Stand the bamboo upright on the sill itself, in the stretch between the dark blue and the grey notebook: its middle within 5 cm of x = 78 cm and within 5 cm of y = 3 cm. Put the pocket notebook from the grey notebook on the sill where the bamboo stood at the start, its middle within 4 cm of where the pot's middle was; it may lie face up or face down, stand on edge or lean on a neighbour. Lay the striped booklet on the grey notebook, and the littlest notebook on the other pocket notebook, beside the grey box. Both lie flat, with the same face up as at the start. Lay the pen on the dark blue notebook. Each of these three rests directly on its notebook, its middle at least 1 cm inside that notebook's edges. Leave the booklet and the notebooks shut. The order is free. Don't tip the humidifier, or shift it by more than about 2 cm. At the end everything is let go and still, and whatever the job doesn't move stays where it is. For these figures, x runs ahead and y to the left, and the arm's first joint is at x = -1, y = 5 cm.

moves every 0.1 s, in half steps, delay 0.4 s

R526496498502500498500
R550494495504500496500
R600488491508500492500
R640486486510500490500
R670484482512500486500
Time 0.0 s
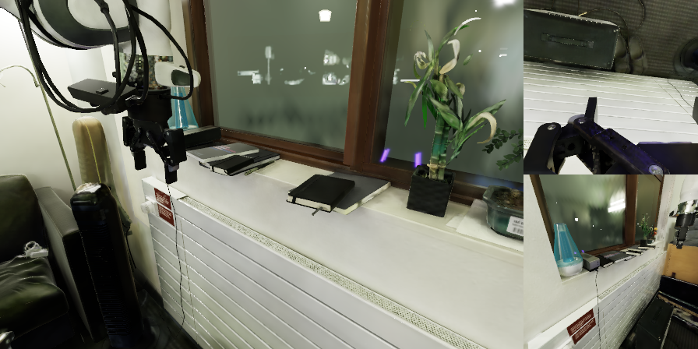C521 R447553378490599504418489557088e374460289

R684484483512500486500
R688484487512500486500
R686484491512498486500
R682484495514498486500
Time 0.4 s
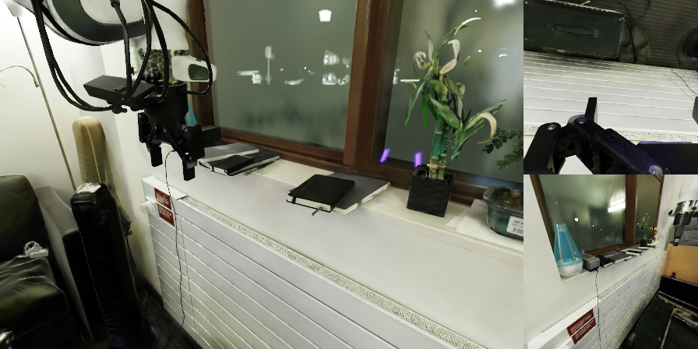C521 R462550376494599510419489557088e378460292

R682486497514498486500
R680488496516500486500
R682490497516500486500
R688492495522500480500
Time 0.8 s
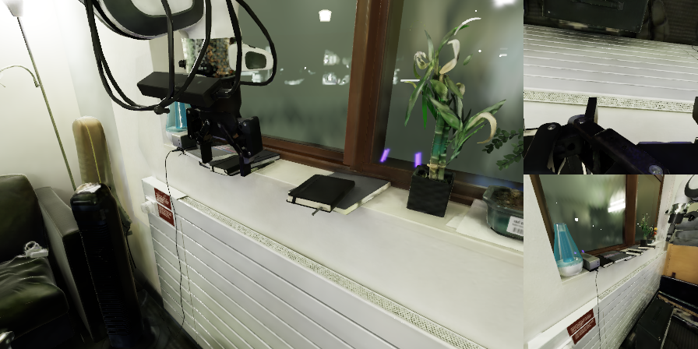C521 R489547372502599516419492558088e387460299

R696492495526500474500
R700496491528500472500
R698496489528500470500
R698498487530500468500
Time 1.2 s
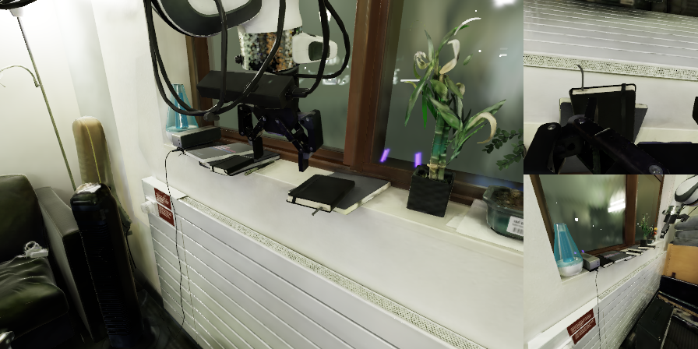C521 R514545370509596525419493558088e398463307

R698500489530500468500
R686502491528500470500
R674502492526500472500
R640502500520500476500
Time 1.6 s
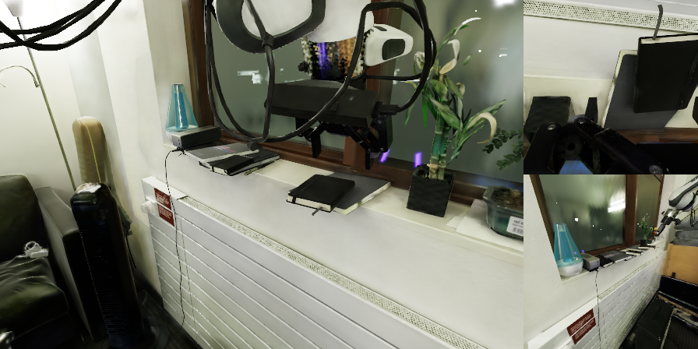C521 R541543368523589539419495558088e411469313

R610500504516500480500
R570498509510500486500
R542496511506498492500
R524494510504498494500
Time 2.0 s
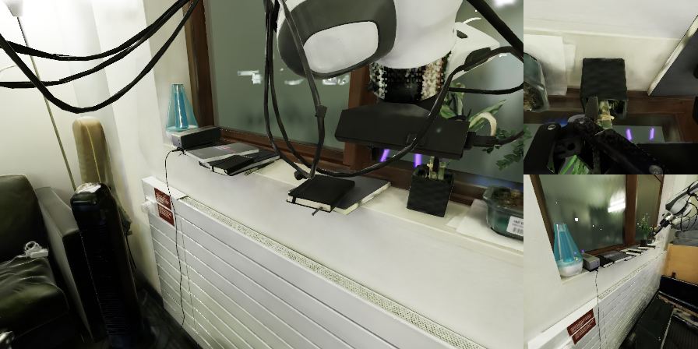C521 R565544364534579551419497559088e424477316

R514494508
R510498504
R508500502
R508502500
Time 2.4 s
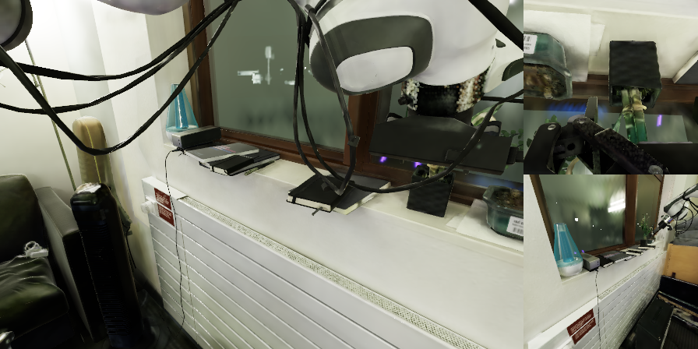C521 R572544365537576553419499559088e430482316

R506504500
R504502500
hold
hold
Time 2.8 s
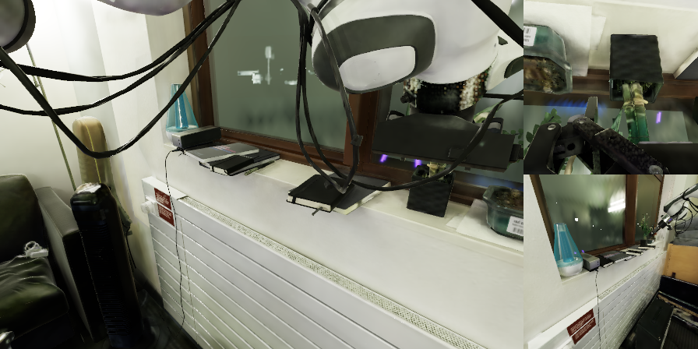C521 R573543365538575554419499558088e431482316

hold
hold
hold
hold
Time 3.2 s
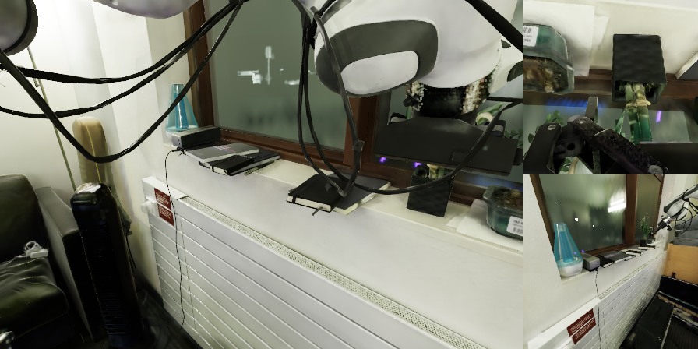C521 R574544366538575554419499558088e432483316

R506520514
R514542530
R525562544
R533574552
R537570551
R537562545
R533546536
R530534530
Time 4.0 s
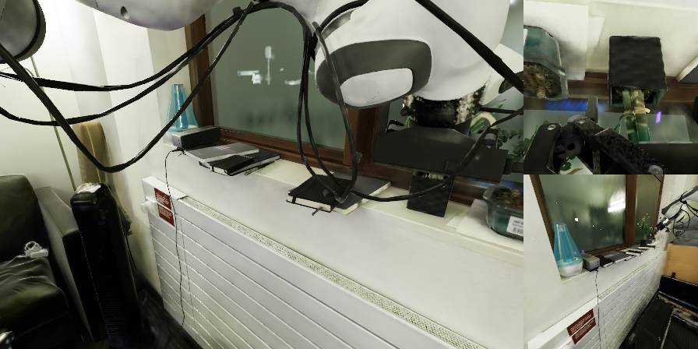C521 R576551371538575555419498558088e435487318

R522518522
R514506514
R508498510
R504496506
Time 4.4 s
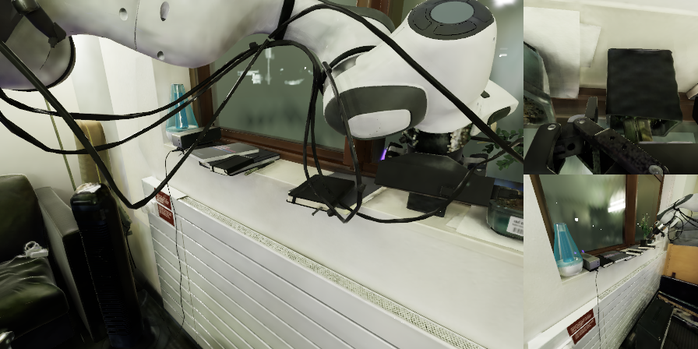C521 R579559376538575554418499558088e439492321

R502498504
R502500504
R500502504500504502460
R500502504500502502460
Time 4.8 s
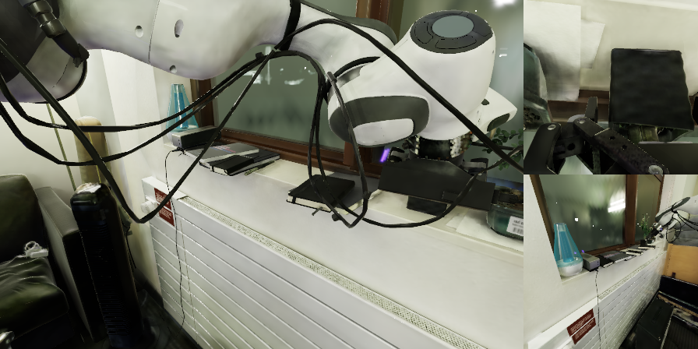C521 R581560377538575554418500557088e441495322

R500502502498502500460
R500500500498500500460
R500500498498500500460
R500500498498500500460
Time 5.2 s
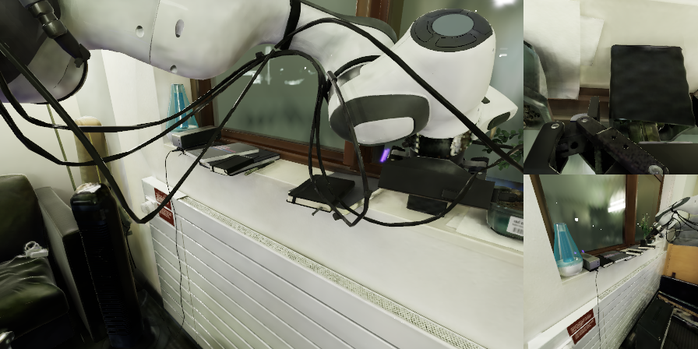C521 R581560377538575555419499558074e441495322

R500500498498500500460
hold
hold
hold
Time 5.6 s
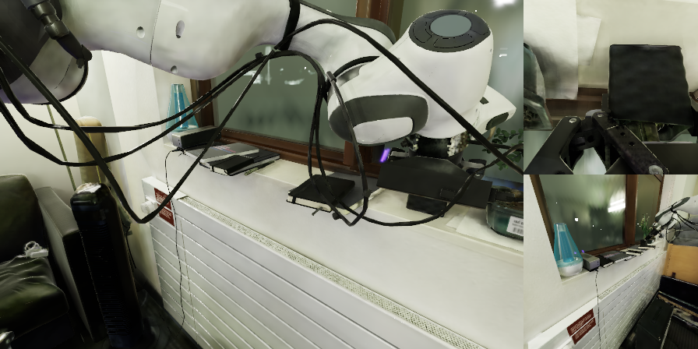C521 R581560378538575554419499559065e441495322

hold
R496476496
R494452494
R484424494
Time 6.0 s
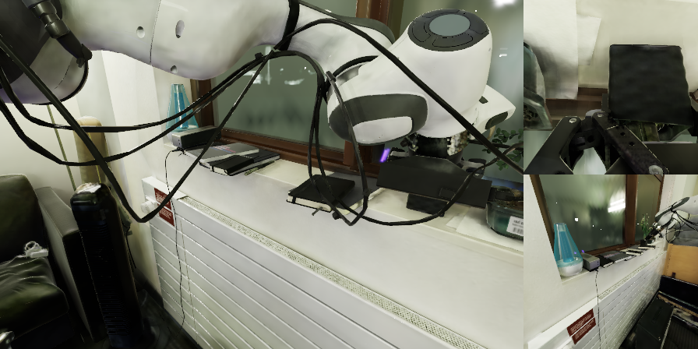C521 R581560378538575554419499559065e440495322

R472398496
R430394509
R392398519
R354422534504496504490
R329442546
R325460562
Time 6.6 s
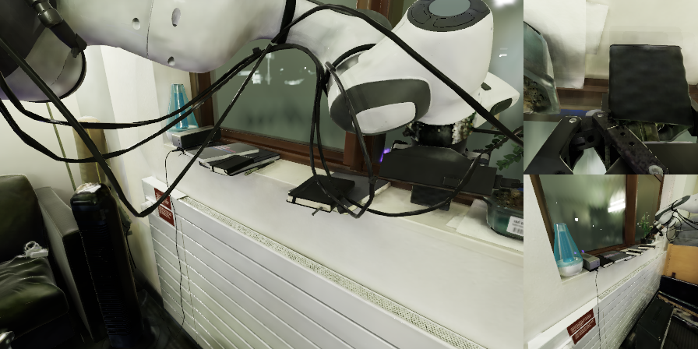C521 R581553377540575552420501560065e437492322

R329472574
R335478586
R341480592
R347478594
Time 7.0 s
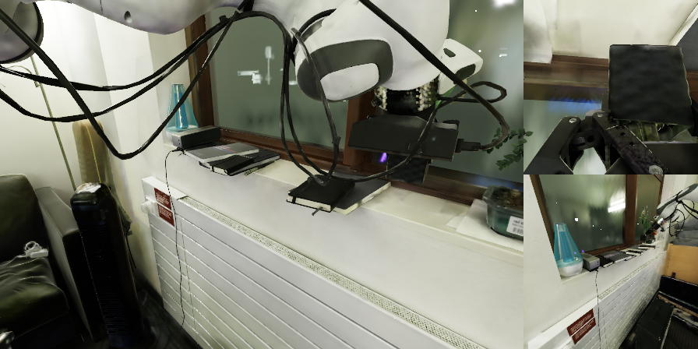C521 R566545385539575554419500559065e427482322

R353476594
R359474592
R363472592
R379474592
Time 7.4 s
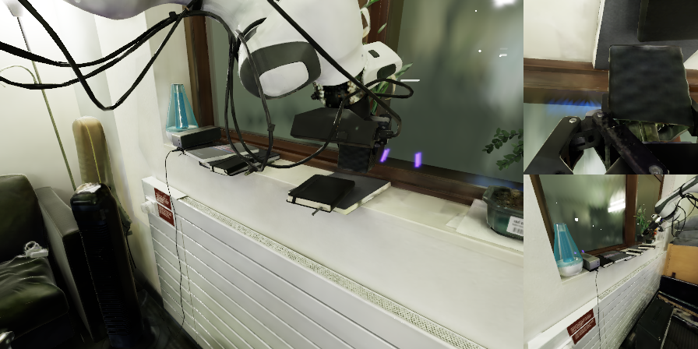C521 R544545403538576553419499559065e414473323

R393478593
R419486593
R441492591
R465508572
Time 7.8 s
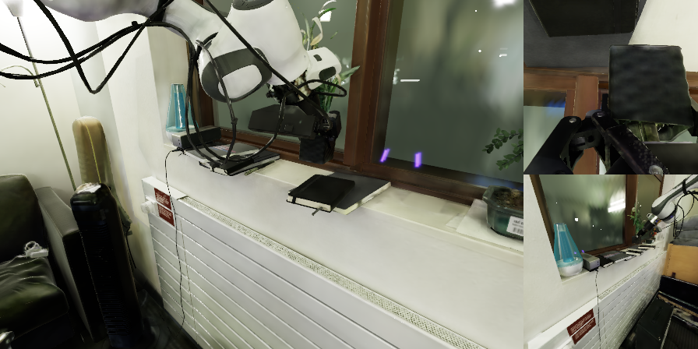C521 R528545418537576553419499558065e408471325

R485524554
R500538532
R508544518
R508534512
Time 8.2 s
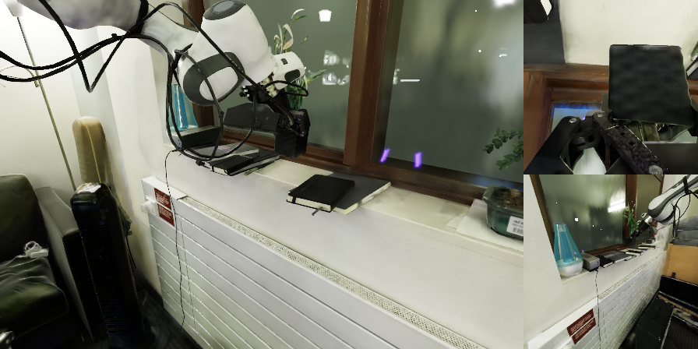C521 R516548433537576553419498558065e406472329

R506520508506500496490
R504508506506498496490
R502500506506498496490
R498498504
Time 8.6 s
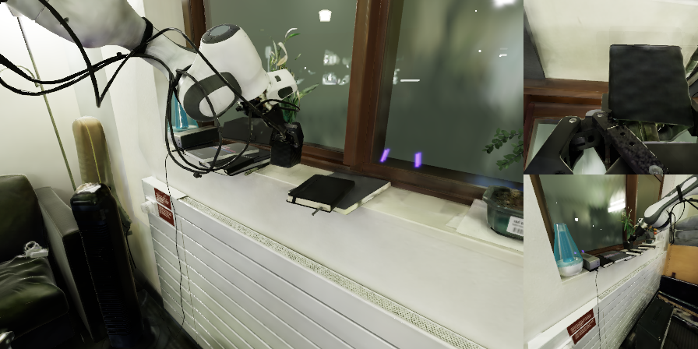C521 R516559436538577552420499559065e407474333

R498498502
R496498502
R496498502
R496498502
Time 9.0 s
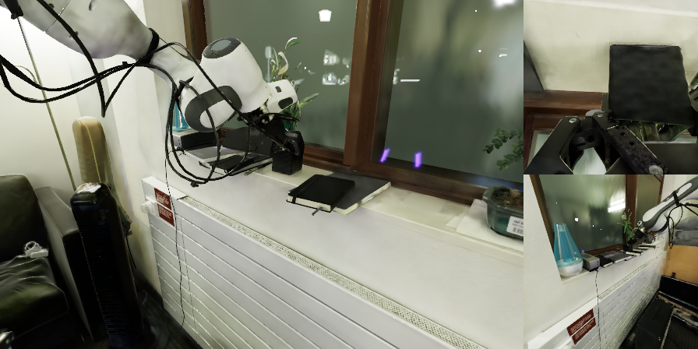C521 R517560436539576552420499560065e409476334

R496498502
R496498500
R496498500
R496498500
